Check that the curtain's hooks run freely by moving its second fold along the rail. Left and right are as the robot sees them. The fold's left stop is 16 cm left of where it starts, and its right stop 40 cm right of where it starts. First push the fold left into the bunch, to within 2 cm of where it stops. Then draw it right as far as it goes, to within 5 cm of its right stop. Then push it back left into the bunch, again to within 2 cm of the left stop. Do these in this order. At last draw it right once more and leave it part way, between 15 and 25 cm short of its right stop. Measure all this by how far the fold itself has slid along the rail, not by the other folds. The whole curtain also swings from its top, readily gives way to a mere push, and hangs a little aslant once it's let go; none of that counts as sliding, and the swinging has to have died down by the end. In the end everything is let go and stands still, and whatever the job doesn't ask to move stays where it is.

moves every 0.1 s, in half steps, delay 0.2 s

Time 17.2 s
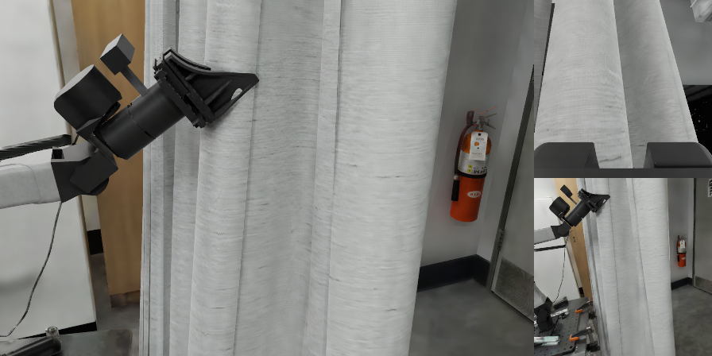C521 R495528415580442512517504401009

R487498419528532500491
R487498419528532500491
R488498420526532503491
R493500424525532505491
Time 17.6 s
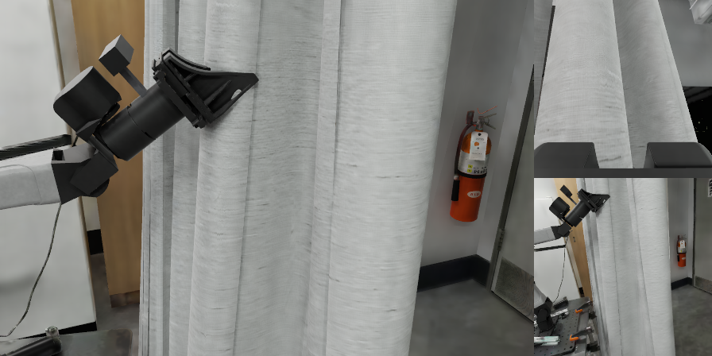C521 R494528414579440511517504402009

R499502433523528504491
R503504442522526506491
R506508448522524506490
R508508454522522506490
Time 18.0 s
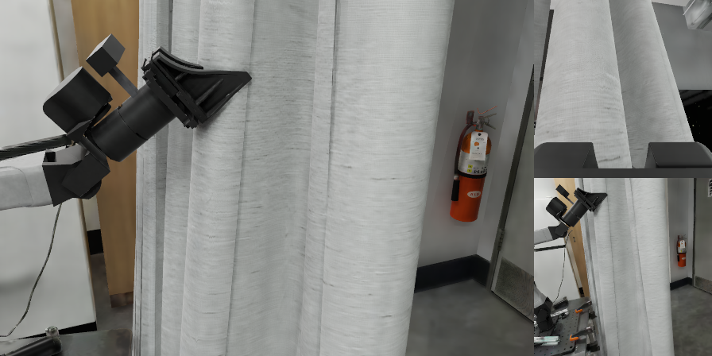C521 R493526411579439507513505401010

R508510458519520506490
R508510461519518506490
R508512466517516507490
R511512469515514506490
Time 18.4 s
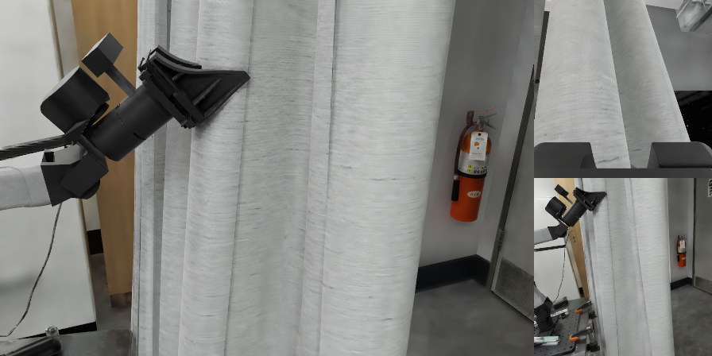C521 R492526409579439504510507401012

R510512474515514506490
R511514476512512507490
R512514479510510506490
R512514484508508507490
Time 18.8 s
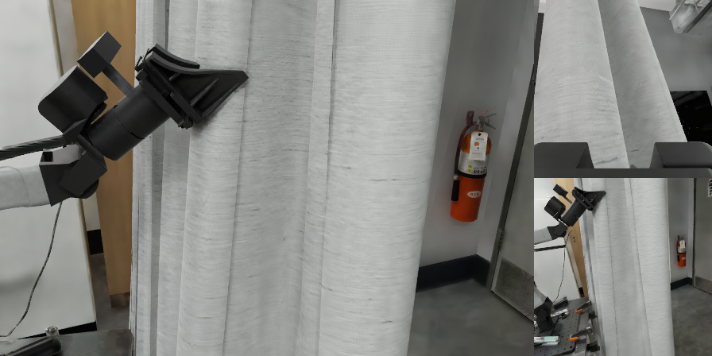C521 R492525407579438500508510401014

R513514485508508507490
R512514486506506506490
R512514491506506506490
R513514494504504505490
